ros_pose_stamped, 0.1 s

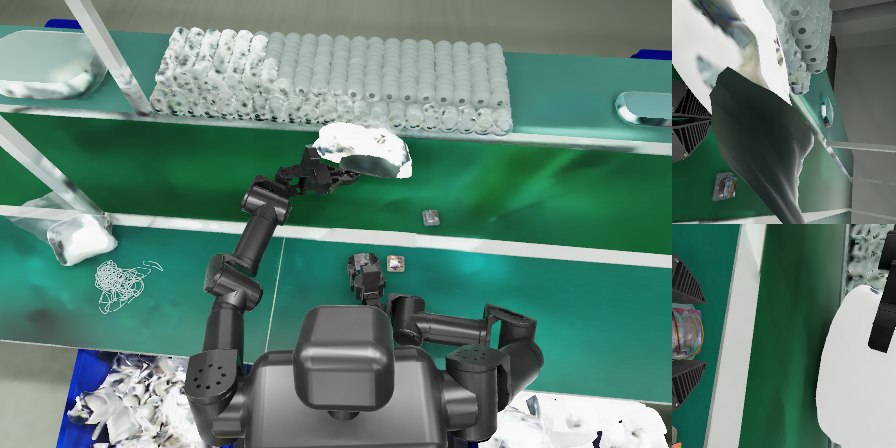R 427 -74 26, 91 9 -41, 10 -100 0, 46. L 656 -65 144, 25 -93 -27, -96 -27 0, 0. Camera -46 7 1196, 45 0 -89, -3 -100 -1
right_pose: {position: {x: 0.4271, y: -0.0739, z: 0.0256}, orientation: {x: -0.838, y: -0.042, z: -0.544, w: 0.026}}
right_gripper: {position: 0.0461}
left_pose: {position: {x: 0.6558, y: -0.0646, z: 0.1442}, orientation: {x: 0.635, y: -0.483, z: 0.478, w: 0.366}}
left_gripper: {position: 0.0000}

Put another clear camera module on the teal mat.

right_pose: {position: {x: 0.4271, y: -0.0739, z: 0.0256}, orientation: {x: -0.838, y: -0.043, z: -0.544, w: 0.026}}
right_gripper: {position: 0.0505}
left_pose: {position: {x: 0.6558, y: -0.0645, z: 0.1441}, orientation: {x: 0.635, y: -0.484, z: 0.477, w: 0.366}}
